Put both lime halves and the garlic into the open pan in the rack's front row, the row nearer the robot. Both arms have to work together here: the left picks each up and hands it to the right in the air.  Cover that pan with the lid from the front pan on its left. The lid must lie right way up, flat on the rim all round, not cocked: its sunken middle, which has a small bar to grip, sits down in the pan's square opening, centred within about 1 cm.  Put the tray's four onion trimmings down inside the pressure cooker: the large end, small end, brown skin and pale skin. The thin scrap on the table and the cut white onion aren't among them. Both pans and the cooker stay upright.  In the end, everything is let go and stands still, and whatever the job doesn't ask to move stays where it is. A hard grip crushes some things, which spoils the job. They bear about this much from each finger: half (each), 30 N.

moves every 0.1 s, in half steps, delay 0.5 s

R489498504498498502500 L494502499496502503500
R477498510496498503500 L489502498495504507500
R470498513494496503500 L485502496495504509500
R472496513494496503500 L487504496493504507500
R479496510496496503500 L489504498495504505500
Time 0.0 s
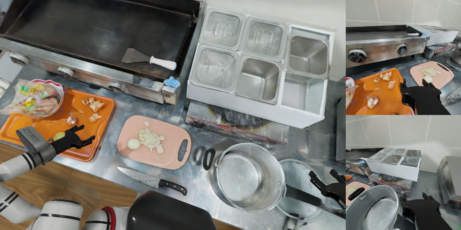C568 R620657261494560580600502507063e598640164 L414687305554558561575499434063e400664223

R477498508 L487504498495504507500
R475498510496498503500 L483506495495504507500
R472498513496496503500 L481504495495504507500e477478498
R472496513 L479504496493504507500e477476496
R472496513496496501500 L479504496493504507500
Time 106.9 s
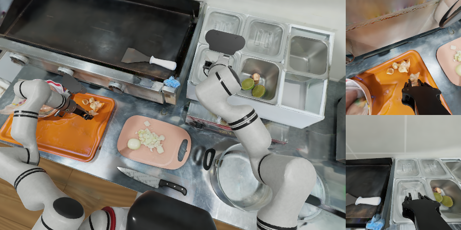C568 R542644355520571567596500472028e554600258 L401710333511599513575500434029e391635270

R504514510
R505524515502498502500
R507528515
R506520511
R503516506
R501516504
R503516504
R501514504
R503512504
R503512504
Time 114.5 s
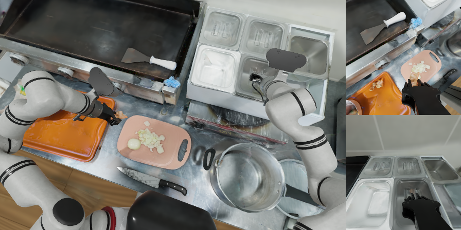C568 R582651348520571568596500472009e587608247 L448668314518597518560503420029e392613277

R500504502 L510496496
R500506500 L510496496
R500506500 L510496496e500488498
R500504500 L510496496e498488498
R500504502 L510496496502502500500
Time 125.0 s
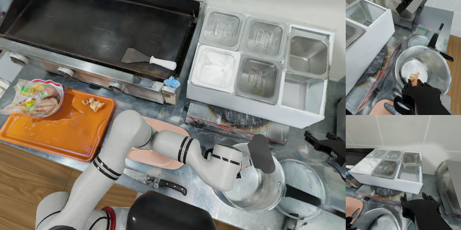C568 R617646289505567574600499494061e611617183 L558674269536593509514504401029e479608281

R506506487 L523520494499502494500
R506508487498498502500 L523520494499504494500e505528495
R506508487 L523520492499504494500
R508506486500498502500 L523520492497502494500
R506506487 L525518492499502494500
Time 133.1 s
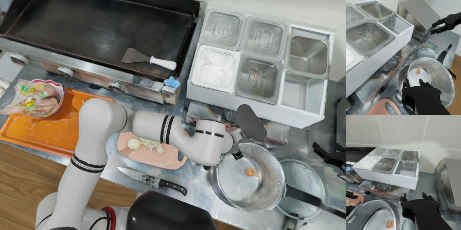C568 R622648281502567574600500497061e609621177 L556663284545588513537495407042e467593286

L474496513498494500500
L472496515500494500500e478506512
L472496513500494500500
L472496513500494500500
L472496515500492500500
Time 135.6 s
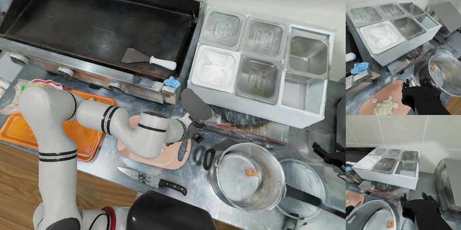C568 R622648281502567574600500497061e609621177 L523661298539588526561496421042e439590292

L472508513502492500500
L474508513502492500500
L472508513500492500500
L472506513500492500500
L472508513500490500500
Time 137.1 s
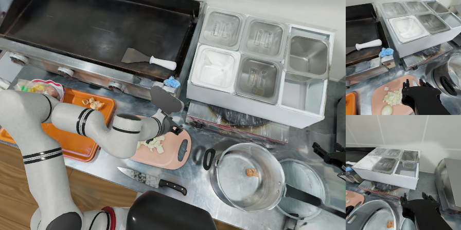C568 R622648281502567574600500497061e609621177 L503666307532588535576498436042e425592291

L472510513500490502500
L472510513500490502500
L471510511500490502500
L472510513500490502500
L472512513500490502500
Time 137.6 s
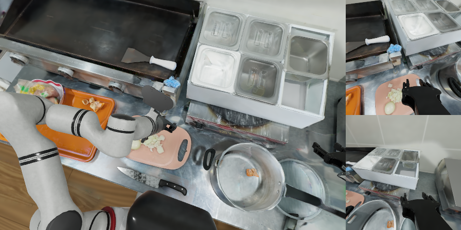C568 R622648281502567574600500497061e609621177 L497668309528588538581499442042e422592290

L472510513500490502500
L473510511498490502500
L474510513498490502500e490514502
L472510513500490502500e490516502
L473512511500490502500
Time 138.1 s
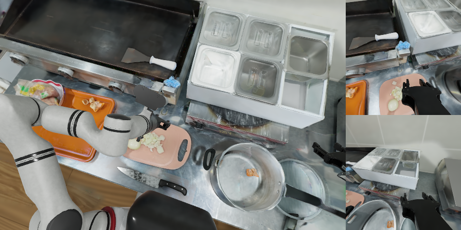C568 R622648281502567574600500497061e609621177 L490671312524589540586500449042e419593289

L473512509498490502500
L473510511498490502500
L472510513498490502500
L472510513500490502500
L474510513500490502500
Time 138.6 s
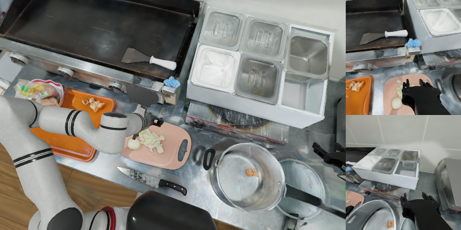C568 R622648281502567574600500497061e609621177 L484673316518589542590502456042e416594289

L473510511498492502500
L471510511498490502500
L471510511500490502500
L471510511500492502500
L469510511500492502500
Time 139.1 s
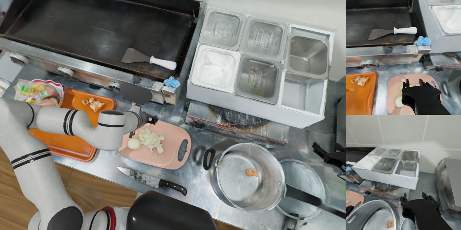C568 R622648281502567574600500497061e609621177 L477676318514590542593503464042e413595288

L471510511498490502500
L471510511498490502500
L473508509500492502500e487514498
L471508509500492502500e485514496
L473510507498492500500
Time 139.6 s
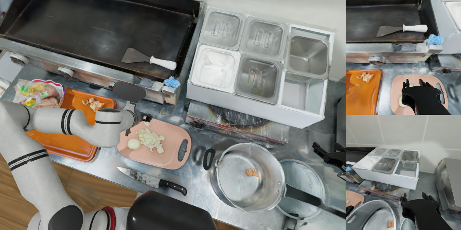C568 R622648281502567574600500497061e609621177 L471678321509590542596504471042e411596287

L473510509498492500500
L473508511500492500500
L471508511500494502500
L469508509500492502500
L471508511500492502500
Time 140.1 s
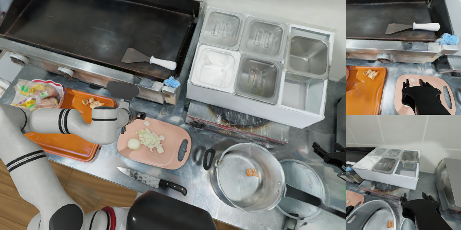C568 R622648281502567574600500497061e609621177 L464680323504590542597506478042e408598286

L473508509500494500500
L473508509500494500500
L471508509500494500500
L471506509500494500500
L469506509500494502500
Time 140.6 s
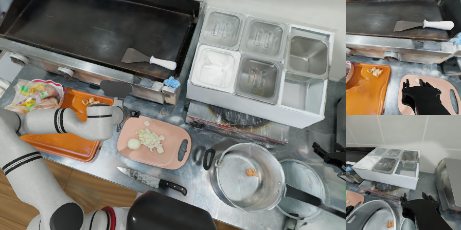C568 R622648281502567574600500497061e609621177 L457682326501591542598507484042e404598284

L471506509500494502500e484510491
L471508509500494500500e482512491
L471510507500494500500
L473508507500494500500
L471504509
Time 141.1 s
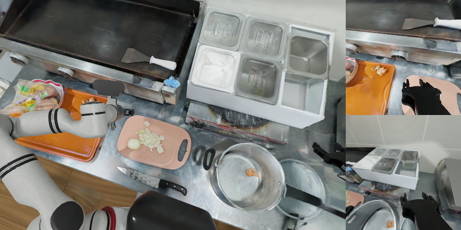C568 R622648281502567574600500497061e609621177 L450684328499591542599507489042e401598282

L471504509500496500500
L469506509500494500500
L471506507500494500500
L471506507
L471506509502496500500
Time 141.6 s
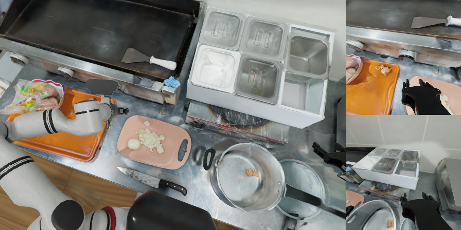C568 R622648281502567574600500497061e609621177 L444686330496591542599507493042e397600279

L471506509502494500500
L473504507
L473504509500496500500
L471506509
L471506507500496498500e483508483
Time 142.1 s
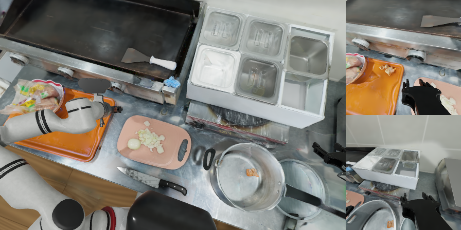C568 R622648281502567574600500497061e609621177 L437688332495591542600507497042e394599276

L470506505502494498500e483508483
L470508503
L470508505500496500500
L469506509
L473506507500496498500
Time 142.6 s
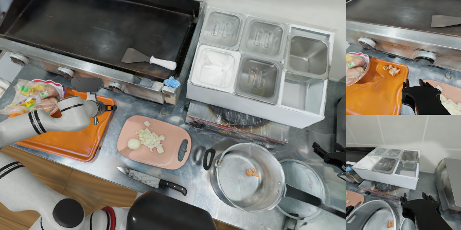C568 R622648281502567574600500497061e609621177 L430689334494590542600507500042e391599273

L472506505
L472506505502496500500
L472506505
L471506507500496500500
L469506507
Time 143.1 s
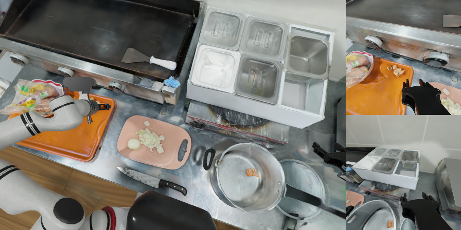C568 R622648281502567574600500497061e609621177 L422691336493590543600507503042e388599269

L471508507502496498500
L473508507e489510486
L473506507500496498500
L474508504
L474510504500496498500
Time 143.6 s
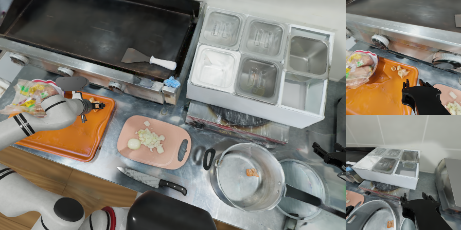C568 R622648281502567574600500497061e609621177 L416692337492590543600506505042e386599266

L475510506
L475510506502498498500
L476512504
L474512504502496498500
L475510506
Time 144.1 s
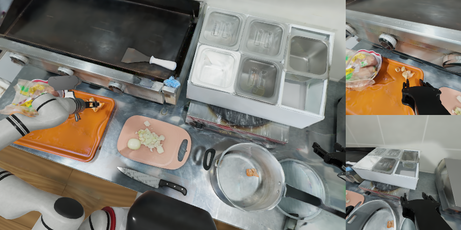C568 R622648281502567574600500497061e609621177 L408694339492590543600505508042e384600264

L477510506500496498500
L479512508
L481516507502498498500
L479516506501496496500
L479516506
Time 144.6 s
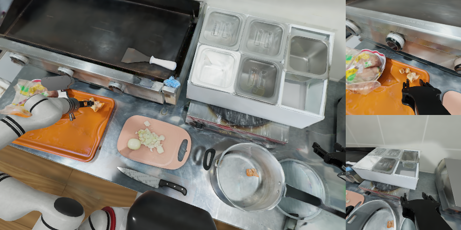C568 R622648281502567574600500497061e609621177 L401696341492589545599504510042e383601262

L481514507e495524497
L487514504e495524495
L486514502502496498500
L487512504
L487510504
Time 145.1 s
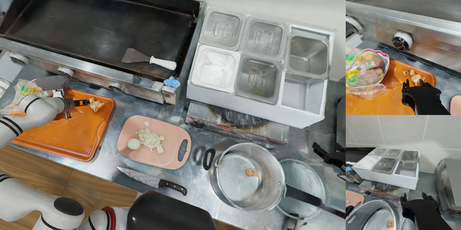C568 R622648281502567574600500497061e609621177 L395699344492589545599503512042e382604261

L489510504
L492508501
L498510502
L501512504
L501512504500498498500
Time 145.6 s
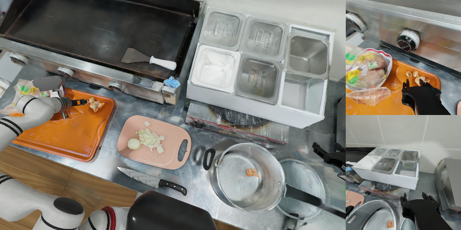C568 R622648281502567574600500497061e609621177 L392701346492588546599502514042e381608260

L499510504
L499510504
L501510504
L501510504
L501510504
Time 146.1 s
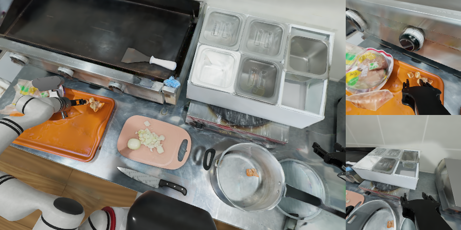C568 R622648281502567574600500497061e609621177 L390703347492588546599501514042e381610261

L501510504
L501510504
L499510504
L501508504
L502506502
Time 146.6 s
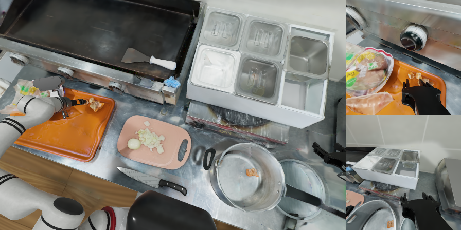C568 R622648281502567574600500497061e609621177 L389705348492588546599501515042e382612262

hold
hold
hold
L500500500502490498500
L500500502502480500500
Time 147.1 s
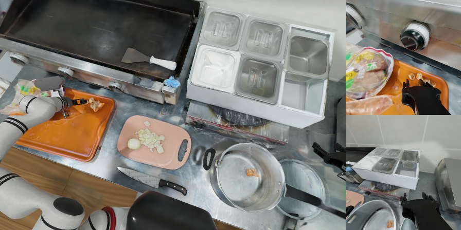C568 R622648281502567574600500497061e609621177 L389707349492588546599501515042e382614263

L503500506500472502500
L506498509500468502500
L506496511500466500500
L504496511502466500500
L504496513502464502500
L504498513502464502500
L510500512502466502500
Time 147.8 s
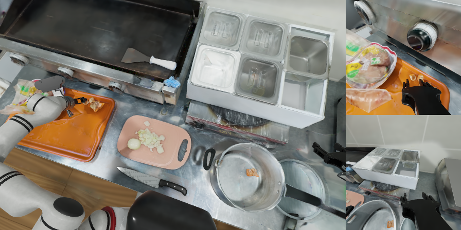C568 R622648281502567574600500497061e609621177 L388707350485588545594500533042e384614266

L511502506500464502500
L517506503500464502500e545532539
L518506501500464502500e549534538
L514518500498470500500
L507524503498476500500
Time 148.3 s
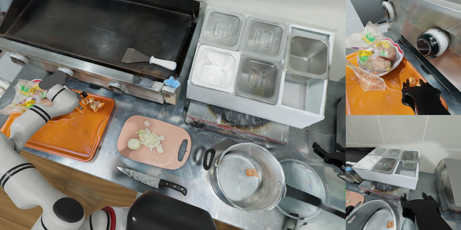C568 R622648281502567574600500497061e609621177 L388706353470587539578499563042e391618275

L497526505500488500500
L493526507
L489524506
L489526504
L489528506
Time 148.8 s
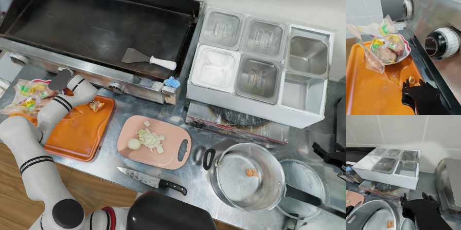C568 R622648281502567574600500497061e609621177 L390709353458587528555500584042e401625283

L489526506
L491524506
L493520505
L496512503500500500494
L500504502500500500494
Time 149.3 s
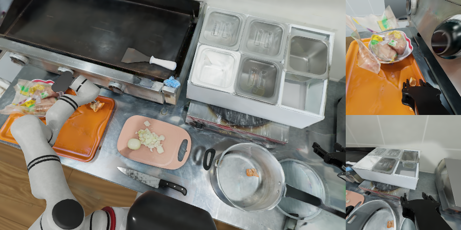C568 R622648281502567574600500497061e609621177 L388715355457586527552500585042e405629285

L502502500500500500487
L502502500500500500487
L500502500500500500487
L500502500500500500487
L500502500498500500487
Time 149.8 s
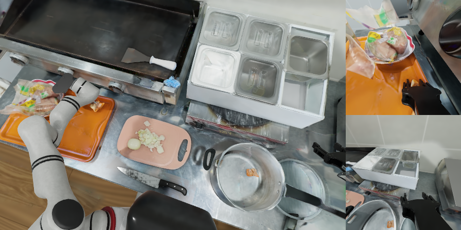C568 R622648281502567574600500497061e609621177 L386719356457586526552500585039e407631285

L500502500498500500487
L502492500500500498494
L502482498500500498494
L496466499500498500494
L496458499500498500504
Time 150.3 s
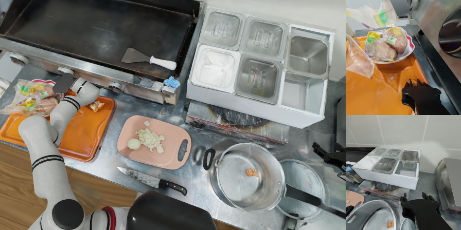C568 R622648281502567574600500497061e609621177 L386720356457586526552500585022e407631286

L500454500
L500452500
L500470502
L498488502
hold
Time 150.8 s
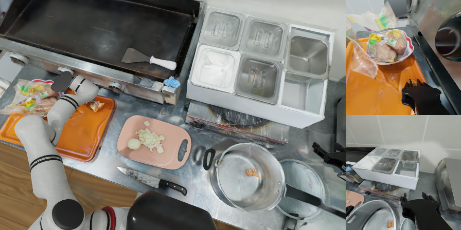C568 R622648281502567574600500497061e609621177 L386716356458587526552500585022e406629286

hold
L508476497500510500500
L519454493500520500500
L539436479498528500500
L559430467496534499500
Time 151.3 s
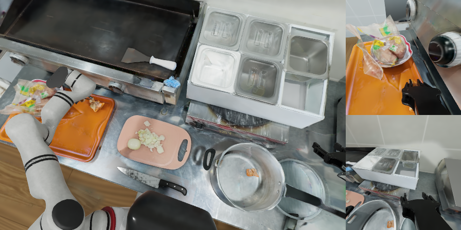C568 R622648281502567574600500497061e609621177 L387709356458587526552500585022e404625285

L577432462498536498500
L578434460498536500500
L556458472498524500500
L528476487500512500500e495498495
L521486490500508500500e495506497
L521488490500508500500
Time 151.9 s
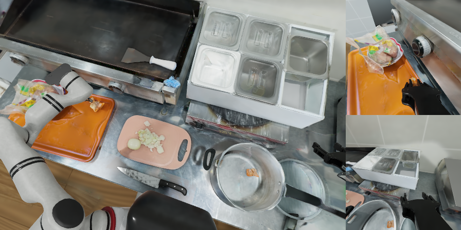C568 R622648281502567574600500497061e609621177 L399696351466588534571500570022e397617281

L523488490500508500500
L523486490500508500500
L523484490500510498500
L523484492500510498500
L511490496
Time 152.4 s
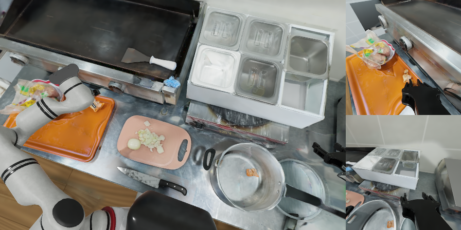C568 R622648281502567574600500497061e609621177 L411688345472588538582501557022e394612278

L513490496500504500500
L519488493500506500500
L525486492500510500500
L523486490500510500500
L523484492500508500500
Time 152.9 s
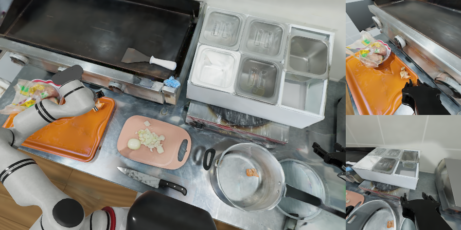C568 R622648281502567574600500497061e609621177 L417685342476588540586500551022e394610278

L525486492500508500500
L525486492500508500500
L525486490500508500500
L513490496
L515490495500506498500
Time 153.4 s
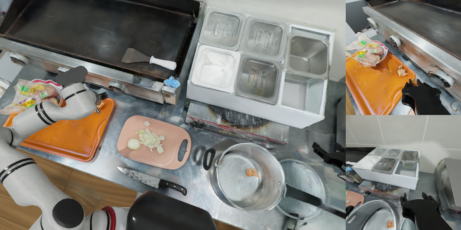C568 R622648281502567574600500497061e609621177 L422682340479589541589501545022e394609278

L521488492500508498500
L525488492500510500500e505506507
L525488492500508500500e508508509
L527490491500508500500
L527488489500510500500
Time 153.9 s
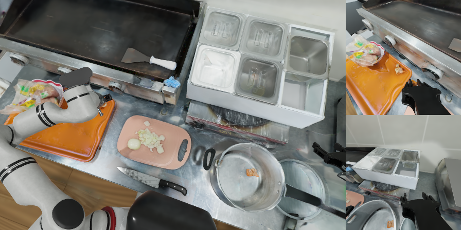C568 R622648281502567574600500497061e609621177 L427680337482589542592500539022e395608279

L529488489500510498500
L527488489500510498500
L513492496
L515492495500504500500
L521490492500506500500
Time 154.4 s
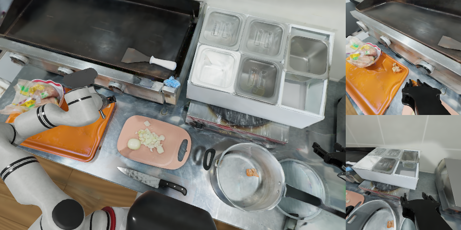C568 R622648281502567574600500497061e609621177 L433677335485589543595500532022e396608280

L529490489498510500500
L529492489498510500500
L529492489500510498500
L528492487500510498500
L527490489500510498500
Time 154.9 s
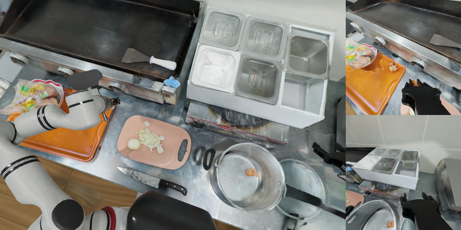C568 R622648281502567574600500497061e609621177 L438675332488589544597500526022e398607281

L529490489500510500500
L517494493e512508510
L519494493500506500500
L523494492500508498500
L529492489500510498500
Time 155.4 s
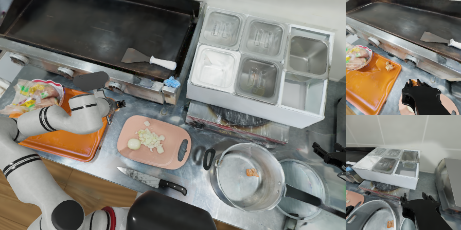C568 R622648281502567574600500497061e609621177 L445673329493589544598499518022e400606283

L529492489500510498500
L531492489500508498500
L528492487500508500500
L528492487498510500500
L528494487498510500500
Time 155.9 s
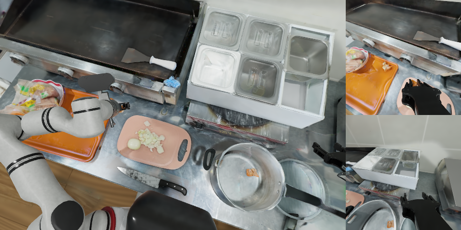C568 R622648281502567574600500497061e609621177 L450671327496589545599499511022e402606285

L519496493500506498500
L519496493500506498500
L523496490500508500500
L528494487500510500500
L528496487498510498500
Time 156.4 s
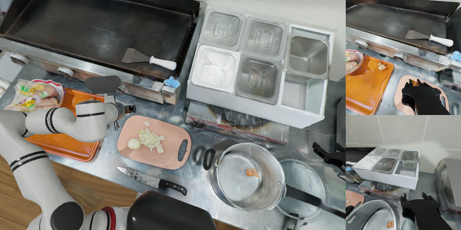C568 R622648281502567574600500497061e609621177 L457669324500590545600499503022e406605287

L528494487500510498500
L530494487500510498500
L530494487500510500500
L530494487500510500500
L519496493500506500500
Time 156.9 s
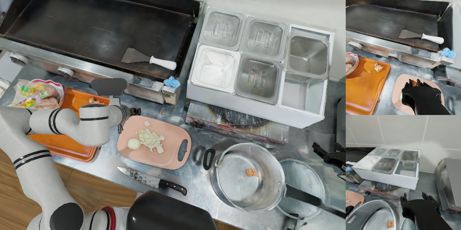C568 R622648281502567574600500497061e609621177 L462668321503590544600498497022e409605288

L517498493498506500500e514510508
L522498488498508500500e516510509
L530496487500510498500
L530494487500510498500
L530496487500510498500
